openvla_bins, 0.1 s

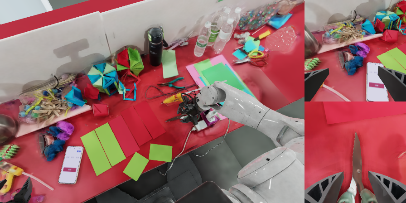R 150 77 929, -44 43 79, -31 -90 31, 38. L -464 274 612, -7 -46 88, 100 -8 4, 90. Camera 892, 0 -44 -90

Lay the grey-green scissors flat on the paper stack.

128 129 129 128 128 128 108 128 128 128 128 128 128 255
